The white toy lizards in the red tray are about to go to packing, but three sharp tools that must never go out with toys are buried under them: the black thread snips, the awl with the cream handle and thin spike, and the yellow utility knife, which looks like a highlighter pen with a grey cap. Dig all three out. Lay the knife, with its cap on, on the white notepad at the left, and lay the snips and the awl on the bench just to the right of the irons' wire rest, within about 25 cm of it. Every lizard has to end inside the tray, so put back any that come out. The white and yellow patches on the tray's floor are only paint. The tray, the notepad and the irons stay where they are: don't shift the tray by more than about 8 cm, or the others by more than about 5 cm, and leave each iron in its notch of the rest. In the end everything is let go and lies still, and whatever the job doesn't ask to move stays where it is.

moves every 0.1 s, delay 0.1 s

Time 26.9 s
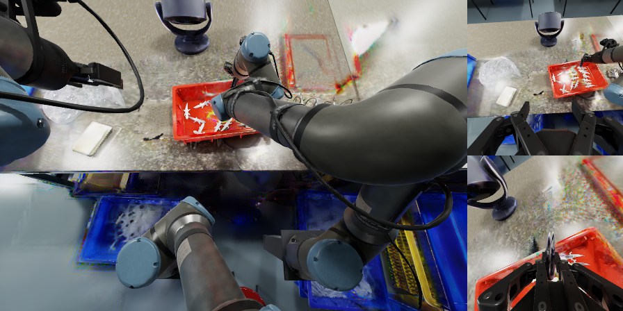C569 R510660407489586550591529469022 L425586328502587550600501495088

R605498518489523502490
R621497508487527503490
R610495508489524502490
R608494496489524503490
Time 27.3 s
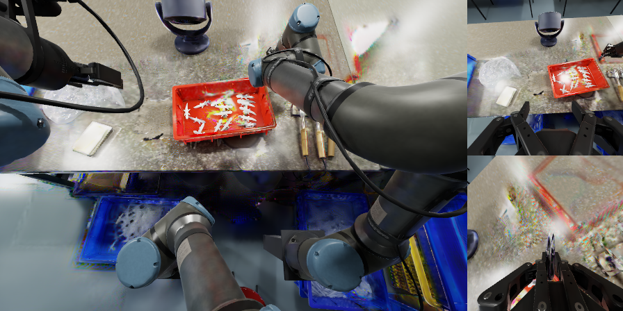C569 R553658414501593537574524438022 L425586328502587550600501495088

R618492485488527504490
R606492486489524504490
R599492476490523504490
R603490466489525505490
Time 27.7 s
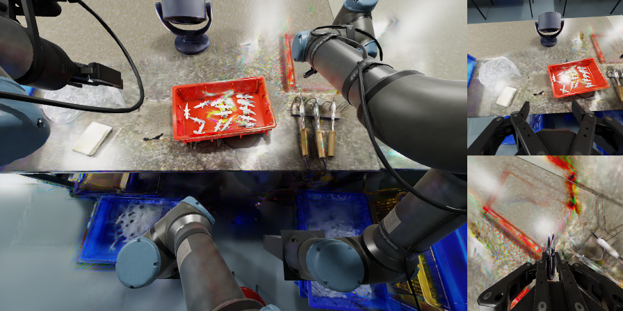C569 R590655410505597524552518416022 L425586328502587550600501495088

R635484450487534506490
R615484446488530506490
R595486446490526506490
R576487451492521505490
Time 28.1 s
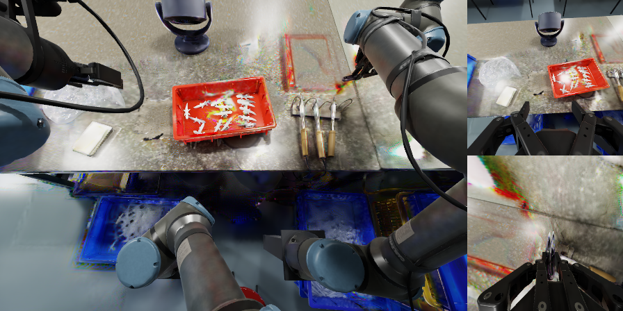C569 R631650393504600507517507402022 L425586328502587550600501495088

R554491461494516504490
R533494475496510502490
R514498489498505501490
R503501497
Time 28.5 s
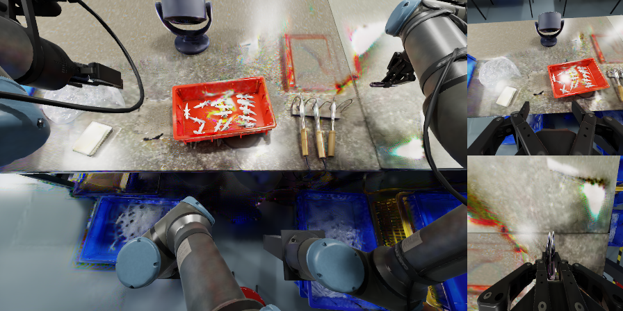C569 R649646380500600500499500400022 L425586328502587550600501495088

hold
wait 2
R501512501
R501538504
R501570504
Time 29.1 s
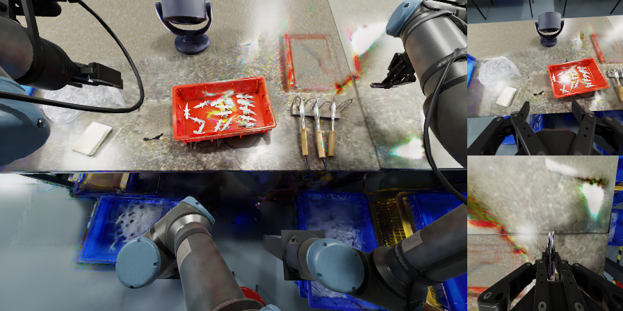C569 R650648380500600500498500400022 L425586328502587550600501495088

R500590501
R499587496
R498562495
R499530496
